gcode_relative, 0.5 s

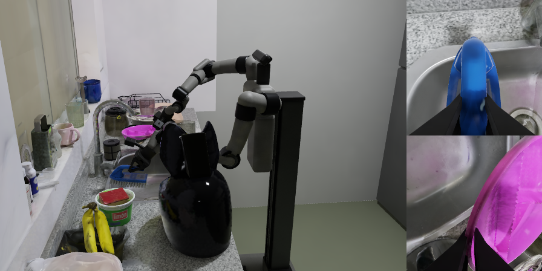R 520 -150 146, 46 -23 -86, 81 -29 51, 5. L 631 161 92, 71 -7 -70, -9 -100 1, 19. Base. Camera 482 1761 821, -10 -93 -34, -99 10 0

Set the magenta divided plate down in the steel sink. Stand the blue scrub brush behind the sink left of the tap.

T1 G91 G1 X-3.1 Y32.7 Z-48.3 A-0.1 B1.3 C1.2 S0.0
T2 G91 G1 X24.8 Y20.5 Z3.7 A-0.5 B0.8 C3.1 S0.0
M100 (base) 0.0 0.0 -0.1
